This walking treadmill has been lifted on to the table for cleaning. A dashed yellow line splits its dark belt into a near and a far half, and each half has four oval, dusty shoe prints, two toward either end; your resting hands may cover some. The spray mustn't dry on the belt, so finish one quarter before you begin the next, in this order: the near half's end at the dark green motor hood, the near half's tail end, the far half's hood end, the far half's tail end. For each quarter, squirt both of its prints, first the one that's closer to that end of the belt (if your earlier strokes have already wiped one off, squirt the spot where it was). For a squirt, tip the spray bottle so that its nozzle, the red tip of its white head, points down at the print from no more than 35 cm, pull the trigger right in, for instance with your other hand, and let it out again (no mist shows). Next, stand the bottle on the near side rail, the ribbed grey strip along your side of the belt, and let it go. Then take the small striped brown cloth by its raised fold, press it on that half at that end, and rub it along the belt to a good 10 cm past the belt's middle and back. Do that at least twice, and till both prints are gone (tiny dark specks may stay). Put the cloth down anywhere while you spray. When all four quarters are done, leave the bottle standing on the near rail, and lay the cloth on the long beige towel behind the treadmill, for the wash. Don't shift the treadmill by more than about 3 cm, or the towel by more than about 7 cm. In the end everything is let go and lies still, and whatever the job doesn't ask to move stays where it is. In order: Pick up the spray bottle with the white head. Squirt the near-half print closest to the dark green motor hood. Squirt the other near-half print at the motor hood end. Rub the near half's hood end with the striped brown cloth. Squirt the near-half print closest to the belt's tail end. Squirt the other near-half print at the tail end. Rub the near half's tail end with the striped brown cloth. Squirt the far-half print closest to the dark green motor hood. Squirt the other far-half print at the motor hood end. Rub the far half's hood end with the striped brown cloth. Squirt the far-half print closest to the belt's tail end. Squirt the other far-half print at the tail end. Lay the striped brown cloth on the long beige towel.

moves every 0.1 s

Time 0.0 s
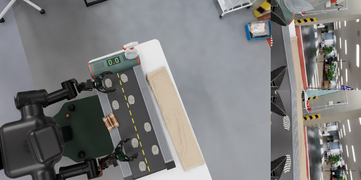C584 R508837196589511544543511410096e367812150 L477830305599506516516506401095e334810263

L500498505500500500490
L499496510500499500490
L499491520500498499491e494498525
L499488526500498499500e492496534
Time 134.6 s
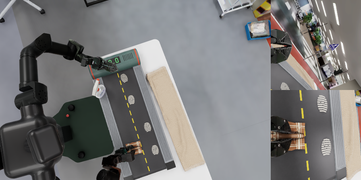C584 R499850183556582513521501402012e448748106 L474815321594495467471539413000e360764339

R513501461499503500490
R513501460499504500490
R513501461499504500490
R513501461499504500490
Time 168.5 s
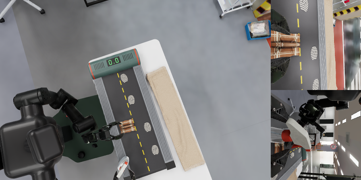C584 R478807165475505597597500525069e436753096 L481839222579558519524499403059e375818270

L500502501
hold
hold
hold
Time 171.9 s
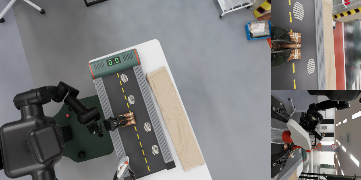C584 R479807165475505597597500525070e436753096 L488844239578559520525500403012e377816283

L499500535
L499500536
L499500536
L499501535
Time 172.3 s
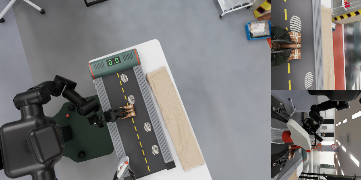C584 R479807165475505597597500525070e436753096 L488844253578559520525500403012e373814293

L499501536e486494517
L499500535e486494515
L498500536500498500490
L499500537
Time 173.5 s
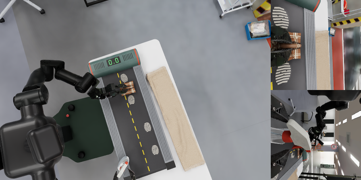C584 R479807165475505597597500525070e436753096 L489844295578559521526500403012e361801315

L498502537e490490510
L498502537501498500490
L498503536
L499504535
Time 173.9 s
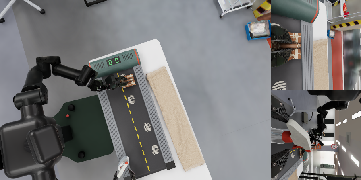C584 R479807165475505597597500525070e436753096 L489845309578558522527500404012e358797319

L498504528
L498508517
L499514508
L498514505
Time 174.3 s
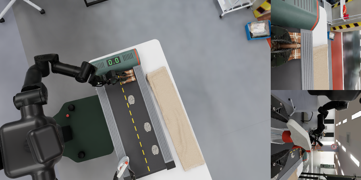C584 R479807165475505597597500525070e436753096 L489847316578558523527500404012e357795321

L498512500
L501507491
L503505484
L506504471499502501490
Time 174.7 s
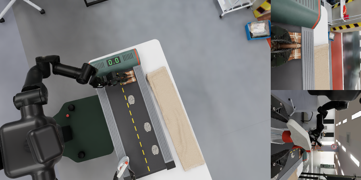C584 R479807165475505597597500525070e436753096 L490849313578558523528501404012e359797318

L508504463499503501490
L510503459499504501490
L510503459499504501490
L510502460499503500490
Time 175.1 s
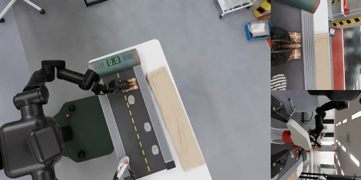C584 R479807165475505597597500525070e436753096 L494849299579558520525500403012e364802313

L509502460500503500490
L509503460500503500490
L510502460499504501490
L510503462499503501490
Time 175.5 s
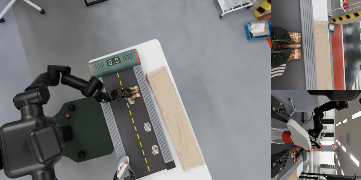C584 R479807165475505597597500525070e436753096 L498849286579558518522500402012e370806308

L510503462500503500490e514513477
L508504459500504501490e514512476
L508504461499503501490
L509504462499503501490
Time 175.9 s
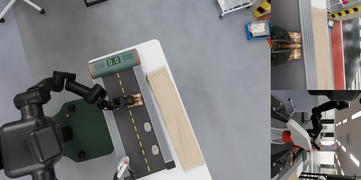C584 R479807165475505597597500525070e436753096 L503849270580558515519500402012e377811298

L509504461500503501490
L509503461500503501490
L509503461500503501490
L509503463500503501490
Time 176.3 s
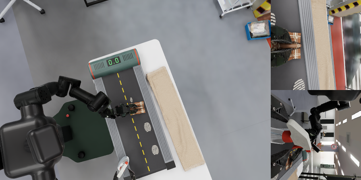C584 R479807165475505597597500525070e436753096 L507849255580558513516500401012e384813289

L509503462500503500490
L509503463500503500490
L509503462500503501490
L509502463
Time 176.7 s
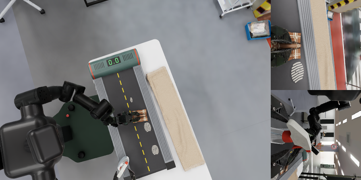C584 R479807165475505597597500525070e436753096 L511849241581558511513500401012e390814281

L509503462500503501490e521495488
L509503462500503500490e522494491
L510502465501503500490
L509503460500504501490
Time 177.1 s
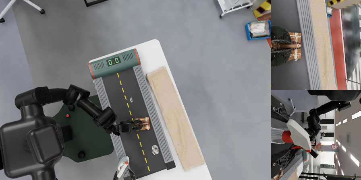C584 R479807165475505597597500525070e436753096 L516849227581558508510500401012e398812275

L509503462500503501490
L508503466500503501490e520491488
L504503478e517491499
L504503484
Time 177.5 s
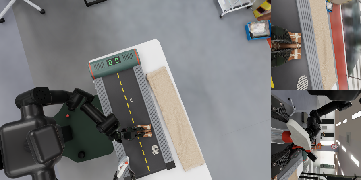C584 R479807165475505597597500525070e436753096 L519849215581559506507500400012e405809270

L504503483501502500490
L503503482
L502503486e513492501
L502503489
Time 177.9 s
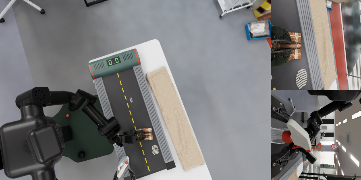C584 R479807165475505597597500525070e436753096 L520849210581559505507499400012e409806268

L502502491
L501502492
L501502492500502500490
L501503492
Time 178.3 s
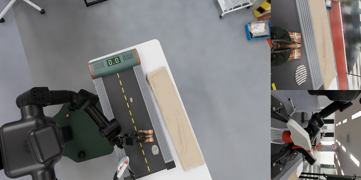C584 R479807165475505597597500525070e436753096 L522849206581558504505499400012e414803268

L500503493
L500502496
L499502497
L498503499
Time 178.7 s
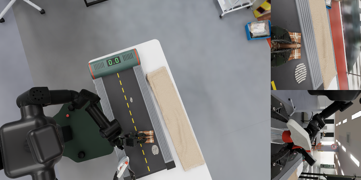C584 R479807165475505597597500525070e436753096 L522849205581558504505500400012e416802269

L498503499
L498503499
L498503499
L499503500
L499502500
L499502500
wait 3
L495502514
L490503529500498500490
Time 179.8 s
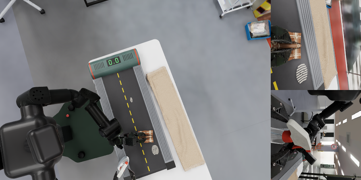C584 R479807165475505597597500525070e436753096 L521850208581558503505499400012e414802272

L489504538501497500490
L489503538
L489504541501497501490
L489503540501496501490
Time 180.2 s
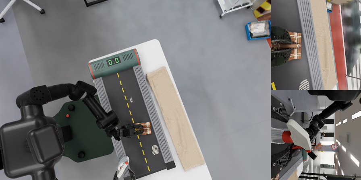C584 R479807165475505597597500525070e436753096 L517850222581558506507499400012e409804283

L488503539501497501490e488499530
L488503539501497500490e487497531
L489502540501497500490
L487503538
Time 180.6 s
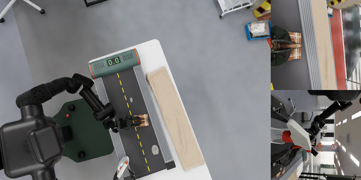C584 R479807165475505597597500525070e436753096 L513850234581558508510499401012e405803294

L488502539501497501490
L488502539501497500490
L488502538501497500490
L488503538501497501490e478498520
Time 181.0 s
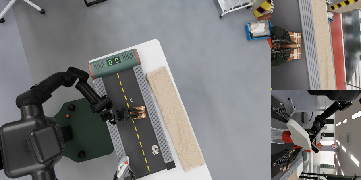C584 R479807165475505597597500525070e436753096 L508850251581558511514499401012e397801305

L488502537501497501490e478498518
L487503539501497500490
L487503539501497500490
L488502539501497501490
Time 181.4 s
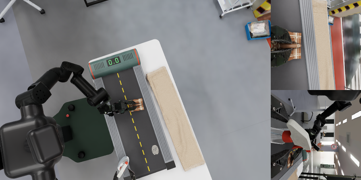C584 R479807165475505597597500525070e436753096 L504850264581558513516499401012e389799313

L488502540501497501490
L488503544501496501490
L487503537
L487503538501498501490
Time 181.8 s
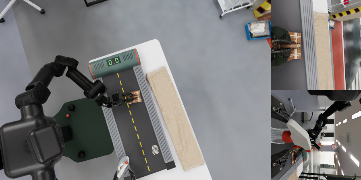C584 R479807165475505597597500525070e436753096 L500850279580558515519499402012e382794321

L487503538501497501490e479490513
L487502538501497500490e479490512
L487503537501497500490
L487502538501497501490
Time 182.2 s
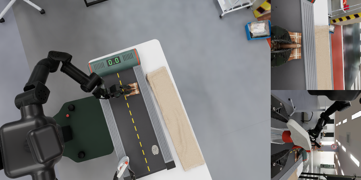C584 R479807165475505597597500525070e436753096 L496850294580558518523499403012e374789327

L487502537
L487502538501497501490
L487502538501497501490
L488503537501497501490
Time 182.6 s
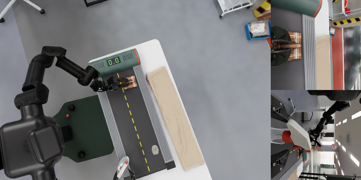C584 R479807165475505597597500525070e436753096 L491850307579558519525498403012e369782332

L489503535502497501490
L491503526
L496503506
L501502492e501511494
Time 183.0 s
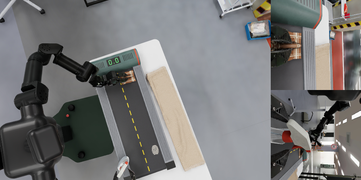C584 R479807165475505597597500525070e436753096 L489850315578558522527500404012e366778334

L506502475500501500490e505519489
L509501463
L510502459499503500490
L511501458499504501490
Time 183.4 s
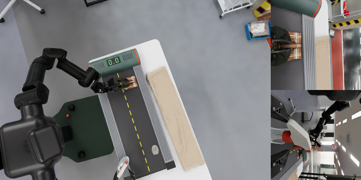C584 R479807165475505597597500525070e436753096 L493850303579558521526500403012e370786329

L511501460500503501490
L511501459500503500490
L510502459499504500490
L510502461499503500490
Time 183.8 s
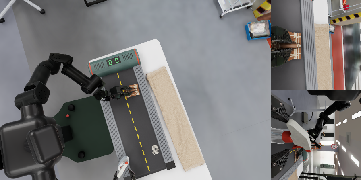C584 R479807165475505597597500525070e436753096 L497850288579558518522500403012e376793323

L510501462500503501490
L510501461500503501490
L511501459499503500490e515519476
L510502461500503500490e514518475
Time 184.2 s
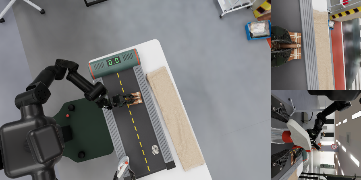C584 R479807165475505597597500525070e436753096 L502850273580558516519500402012e383799315

L510502463500502501490
L510501463500503501490
L510501462500503500490
L510502463500503500490
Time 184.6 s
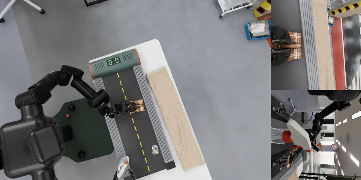C584 R479807165475505597597500525070e436753096 L506850259580558513516500401012e390804306

L510502462500503500490
L510501463500503501490
L510501463
L511501463500503500490e514507471
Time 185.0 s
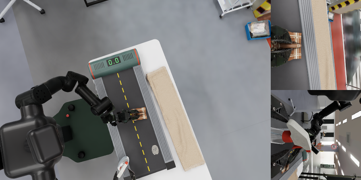C584 R479807165475505597597500525070e436753096 L510850244581558511513500401012e396807296

L510502462500503500490e513506471
L509502464
L510501464500502501490
L510501463500503500490
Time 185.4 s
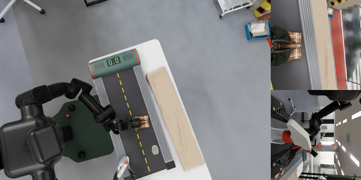C584 R479807165475505597597500525070e436753096 L514850230581558508511500401012e402808285

L510501464501503500490
L510502464500503501490
L510501467
L506501479501502500490
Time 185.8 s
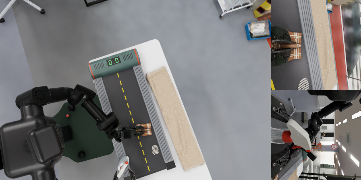C584 R479807165475505597597500525070e436753096 L518850217581559506508500400012e408807275

L505501482e514492494
L505502483e515491495
L505500482501502500490
L503501486
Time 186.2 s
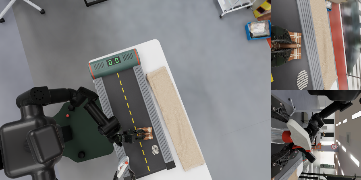C584 R479807165475505597597500525070e436753096 L520850211581558505506500400012e412804272

L503502489
L502501490
L502501492500501500490e509493500
L502501492e510492502
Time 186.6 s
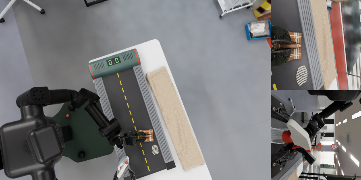C584 R479807165475505597597500525070e436753096 L521850207581558504506499400012e414803270

L502501494
L502501493
L501501495
L500501498
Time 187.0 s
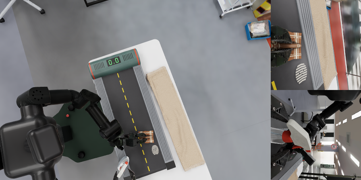C584 R479807165475505597597500525070e435753096 L522850205581558504506500400012e416801269

hold
hold
L495501514
L490502528
L488503538501498501490
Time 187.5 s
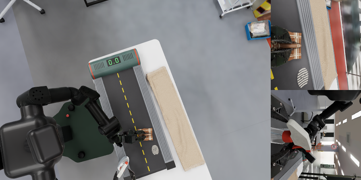C584 R479807165475505597597500525070e435753096 L520850211581558504505500400012e414802275

L488502538500497501490
L489502539500497500490
L489502539501497500490
L488502538501497501490
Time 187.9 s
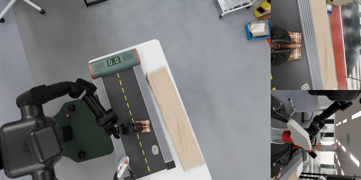C584 R479807165475505597597500525070e435753096 L515850225581558506508499400012e409803287

L488502538501497501490
L489502539501497500490
L488502539501497500490
L488502539500497500490
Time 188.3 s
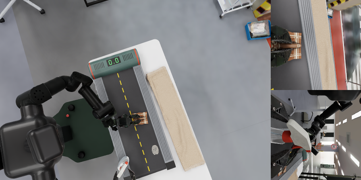C584 R479807165475505597597500525070e435753096 L511850240581558509511500401012e402803298

L488502538
L488502538501497501490
L488502538501497501490
L488502538501497500490
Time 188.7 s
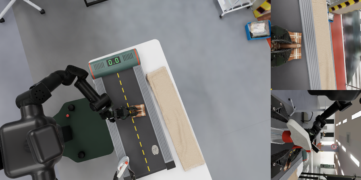C584 R479807165475505597597500525070e435753096 L507850254581558511514500401012e395800308

L488502539501497500490
L488502538500497501490
L488502538500497501490
L488502538501497500490e478493516
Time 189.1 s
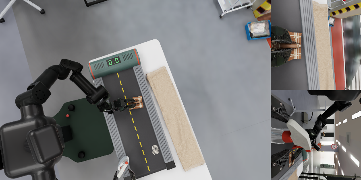C584 R479807165475505597597500525070e435753096 L503850269580558514517499402012e388796316

L488502537e478493515
L487502537501497501490
L488502539501497501490
L488502538500497501490
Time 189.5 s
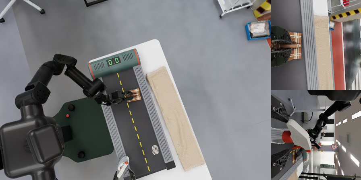C584 R479807165475505597597500525070e435753096 L499850281580558516520499402012e381793322

L487502538501497501490
L487502537501497500490
L487502537
L487502537501498501490
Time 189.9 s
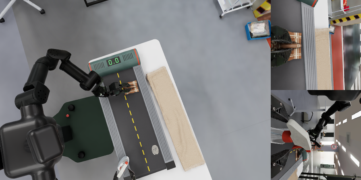C584 R479807165475505597597500525070e435753096 L494850298579558518523499403012e373785329

L488502537501497501490
L488502537501497501490e483487508
L487502538501497501490
L489502532
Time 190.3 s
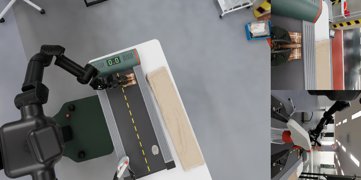C584 R479807165475505597597500525070e435753096 L490850311579558521526499403012e368780333

L492502524
L498502505
L502502492
L507501475500501500490
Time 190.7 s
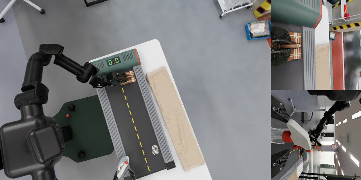C584 R479807165475505597597500525070e435753096 L490850313578558523528501404012e368779333

L510501463
L510501458499504500490
L510501458499504500490
L510501460499503501490
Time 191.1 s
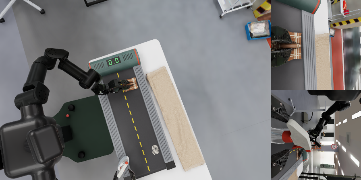C584 R479807165475505597597500525070e435753096 L494850301579558521525501403012e372786329

L511501459499503501490
L511501460500503500490e513522481
L511501460500503500490e513522479
L510501462499503500490
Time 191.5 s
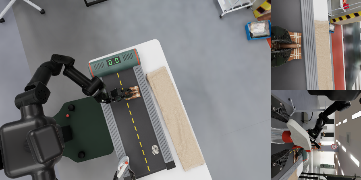C584 R479807165475505597597500525070e435753096 L498850284579558518522500402012e379795321

L511501463499503500490
L510502462
L510501461500503501490
L510501461500504501490
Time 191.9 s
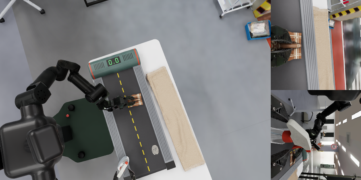C584 R479807165475505597597500525070e435753096 L503850270580558515519500402012e385800313

L511501462500503500490
L510501462e515514474
L510501462500503500490
L510501463500503501490
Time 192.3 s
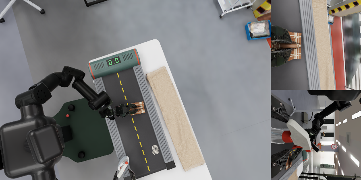C584 R479807165475505597597500525070e435753096 L507850255580558513516500401012e392804304

L511501464500503501490
L510501462500503500490
L510501463
L510501463500503501490
